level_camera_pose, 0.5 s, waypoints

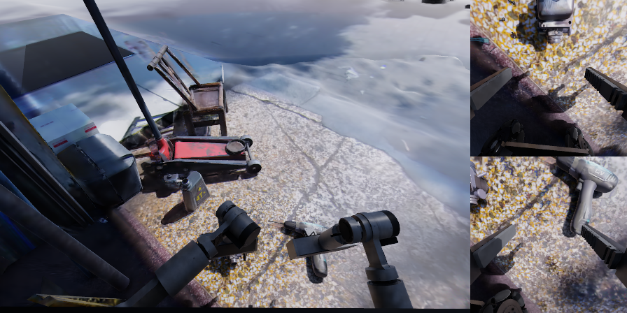R 210 723 296, -4 97 26, 99 -1 17, 78. L -30 770 287, 0 100 0, 99 0 16, 88. Base. Camera 941, -1 70 71, 100 2 0
R552681324496597526599499517078 L493692322500600500599500516088 B500500500

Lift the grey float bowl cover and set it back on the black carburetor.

R552681324496597526599499517077 L493692322501600500599499516087 B525500500
